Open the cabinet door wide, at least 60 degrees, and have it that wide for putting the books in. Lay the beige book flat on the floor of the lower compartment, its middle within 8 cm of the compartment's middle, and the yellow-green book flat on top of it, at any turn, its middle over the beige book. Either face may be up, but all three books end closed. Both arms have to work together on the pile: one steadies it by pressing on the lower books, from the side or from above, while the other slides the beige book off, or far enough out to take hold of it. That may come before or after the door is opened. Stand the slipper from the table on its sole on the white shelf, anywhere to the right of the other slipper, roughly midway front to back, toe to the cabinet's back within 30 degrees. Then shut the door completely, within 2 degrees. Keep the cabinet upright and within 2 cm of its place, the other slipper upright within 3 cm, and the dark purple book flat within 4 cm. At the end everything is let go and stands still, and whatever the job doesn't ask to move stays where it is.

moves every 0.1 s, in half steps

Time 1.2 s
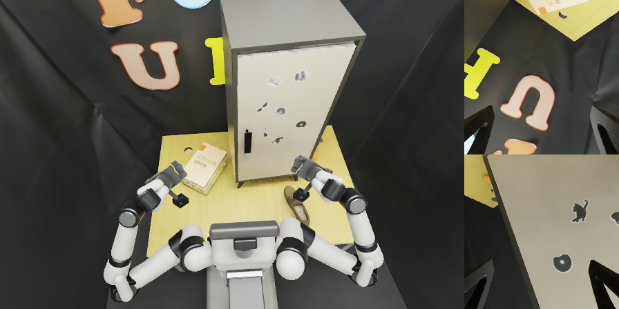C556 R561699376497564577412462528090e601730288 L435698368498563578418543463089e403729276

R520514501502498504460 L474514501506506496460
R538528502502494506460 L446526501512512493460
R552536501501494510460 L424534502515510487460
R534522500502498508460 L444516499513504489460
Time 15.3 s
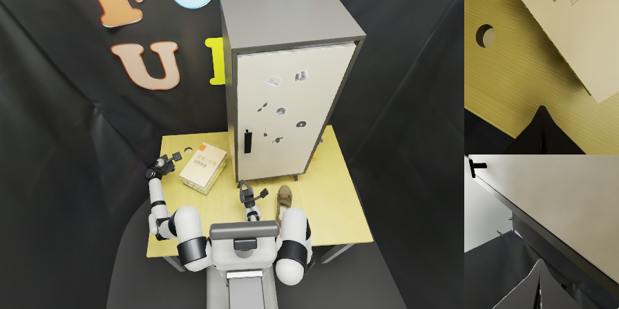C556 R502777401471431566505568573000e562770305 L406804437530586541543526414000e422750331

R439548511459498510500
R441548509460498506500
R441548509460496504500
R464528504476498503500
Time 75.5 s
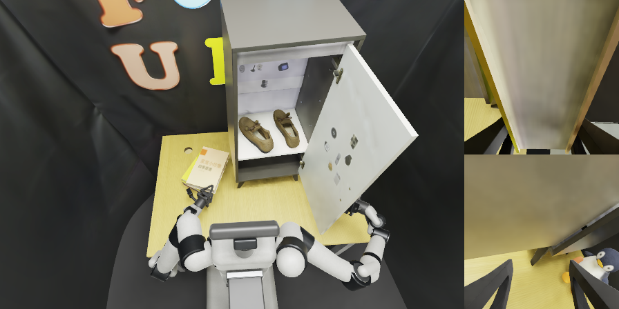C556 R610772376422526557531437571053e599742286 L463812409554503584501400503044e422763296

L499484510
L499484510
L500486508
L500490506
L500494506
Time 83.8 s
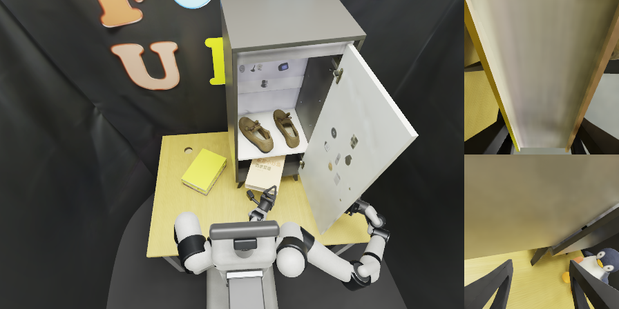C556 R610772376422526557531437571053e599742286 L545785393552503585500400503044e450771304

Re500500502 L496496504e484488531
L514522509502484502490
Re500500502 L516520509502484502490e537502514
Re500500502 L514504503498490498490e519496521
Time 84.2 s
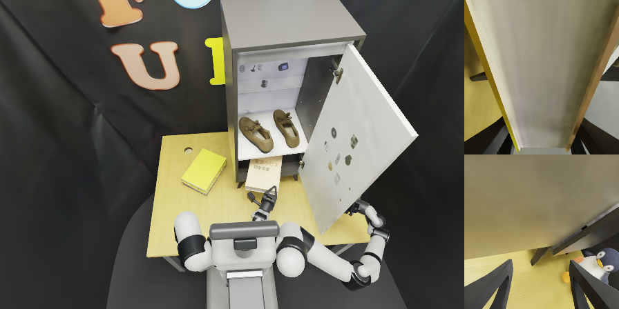C556 R610772376422526557531437571053e599742286 L545789394546504589501400504044e454771307

Re500500502 L508484500e492490532
Re500500502 L501482510e490488534
Re500500502 L497490510e490488534
L515510515504484502490
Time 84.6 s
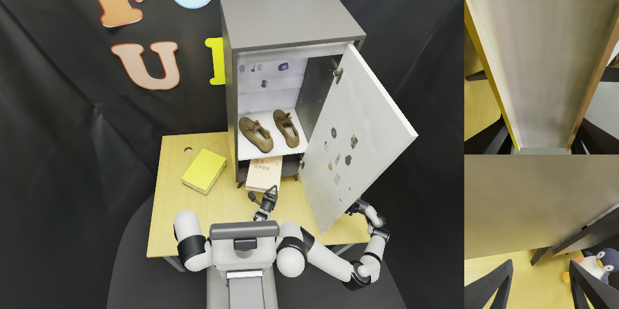C556 R610772376422526557531437571053e599742286 L546788395543502590500400502044e453769311

Re500500502 L517512511502484502490e543500514
Re500500502 L512504503498492498490e521496517
Re500500502 L502494498e495490524
L507510528502484502490
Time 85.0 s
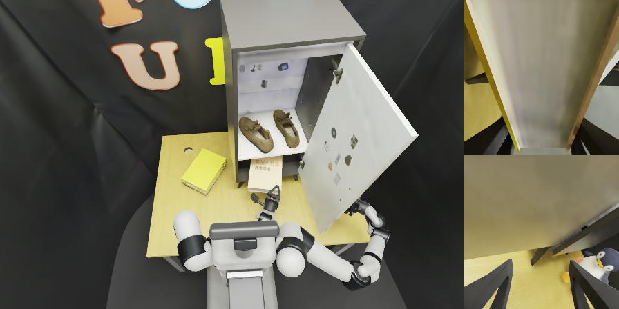C556 R610772376422526557531437571053e599742286 L548790396538502593500400503044e459769313

Re500500502 L505514528502482504490e543494522
L516518537500474500490
L515508525504482500490
L514508541500484500490
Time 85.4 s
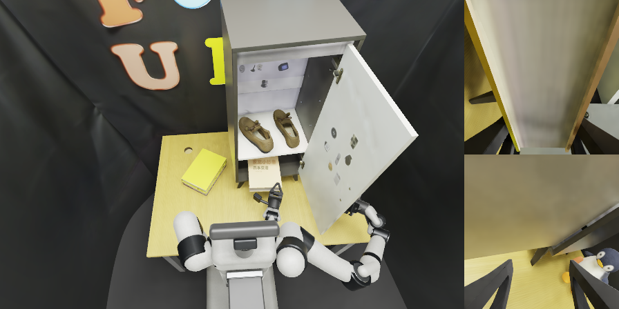C556 R610772376422526557531437571053e599742286 L550795403525503597500400503044e471769315

L501504552502486500490
L497506556502486500490
L502500538504492500490
L509504520502496500490
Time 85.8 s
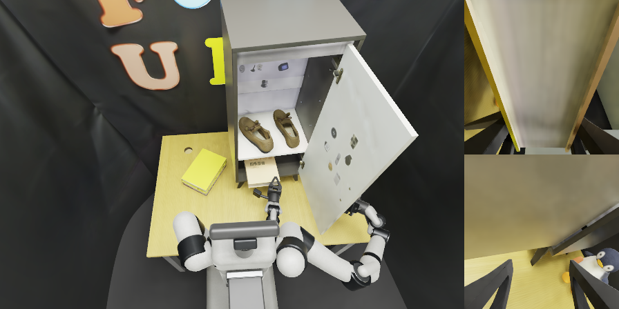C556 R610772376422526557531437571053e599742286 L548797413516503599500400503044e478767319

L509510517
L503514518500496500490
L501510514
L504506508
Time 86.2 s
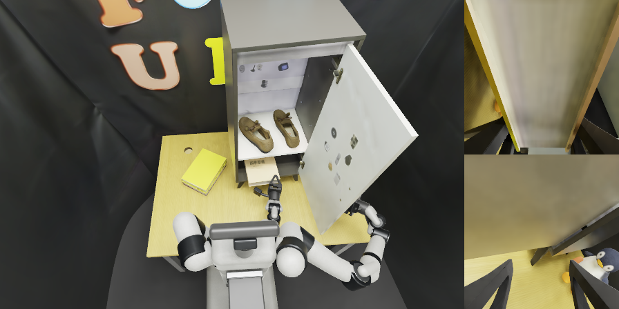C556 R610772376422526557531437571053e599742286 L549799416514502599500400502044e481765320

L504512500
Re500500502 L502512496e503494510
L502516496
L502520496
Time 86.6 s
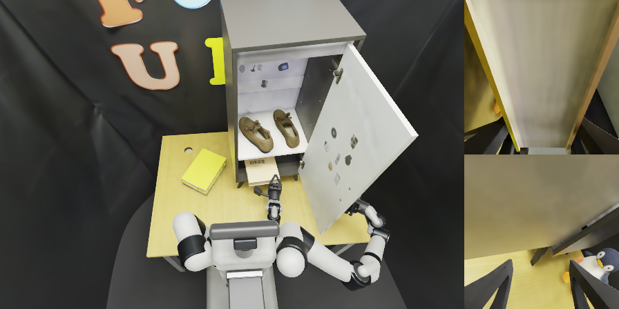C556 R610772376422526557531437571053e599742286 L549799417514501599499400501044e482765321

L502526494
L502522496
L502520494
L503520490
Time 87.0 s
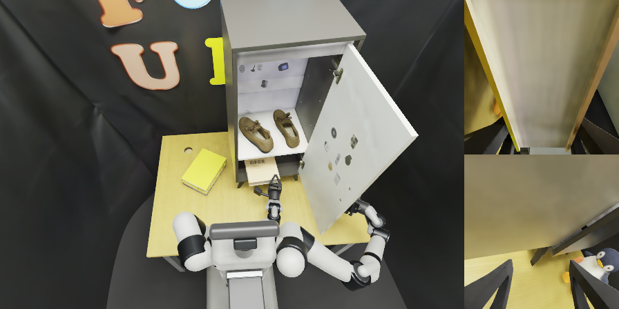C556 R610772376422526557531437571053e599742286 L549800418514500599499400500044e483765322

L501522490
L501520490
L502518492
L500518492
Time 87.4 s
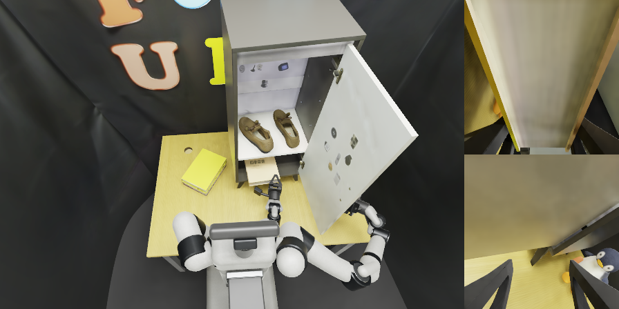C556 R610772376422526557531437571053e599742286 L549800418514500599500400500044e483764322

L500516492
L500514492
L500514494
L498512496
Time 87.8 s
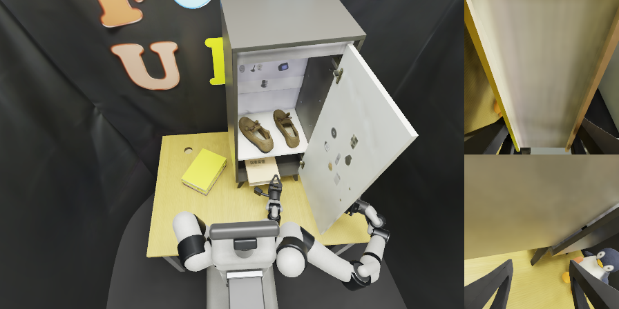C556 R610772376422526557531437571053e599742286 L549800417514500599500400500044e483764322

L498510496
L498510496
L500508498
L500506498
L500508498
L500508496
L500508498
L500506498
L500506498
L498508498
L500506498
L500506498
L500506498
L500506498498498500529
L500506498498498500529
L498508498498498502527
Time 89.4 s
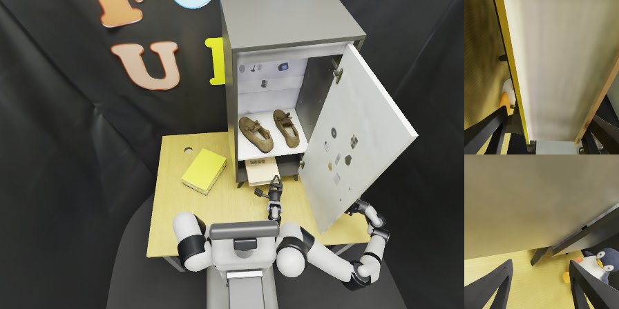C556 R610772376422526557531437571053e599742286 L550802416514503599500400503067e483764322

L494490506504498500507
L494488508
L496488506
L498490506
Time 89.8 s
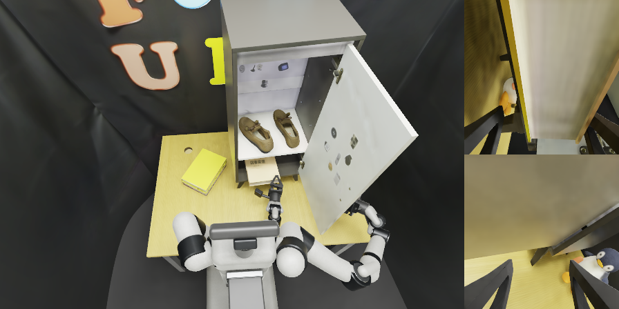C556 R610772376422526557531437571053e599742286 L550802416514502599500400502071e483764322

Re500500502 L498494504e498498506
L493496474502504500500
L489496445502510502500
L461510440498516508500
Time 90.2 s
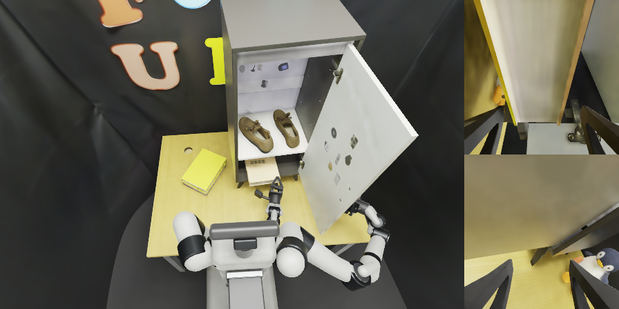C556 R610772376422526557531437571053e599742286 L550799412518499598499400499071e479766320

L434520452495520516500
L437512473497518516500
L437510487501512514500
L439510487501512512500
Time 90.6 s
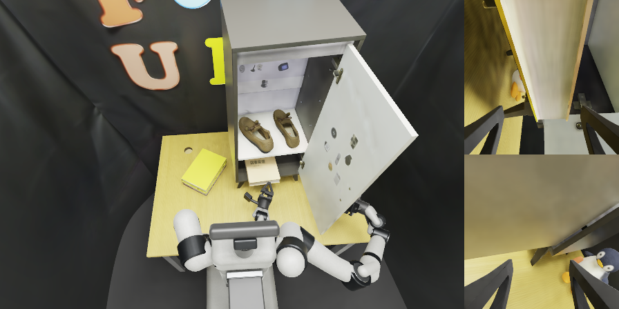C556 R610772376422526557531437571053e599742286 L537802405529503596509400500071e458768318

L429510486501512512500
L448514491499508510500
L450516489499506510500
L446512489500506508500
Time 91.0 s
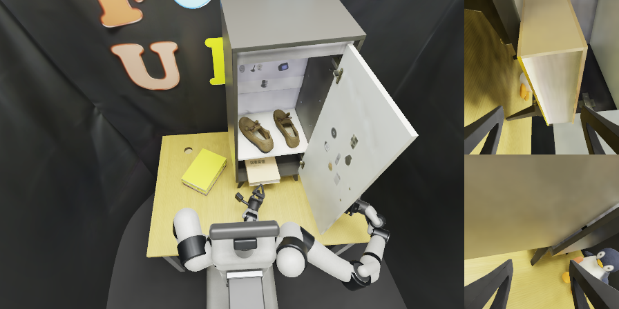C556 R610772376422526557531437571053e599742286 L527804403533504594516401499071e448766317

L426514490501506510500
L446518493500504508500
L448512497502504506500
L444506497504504504500
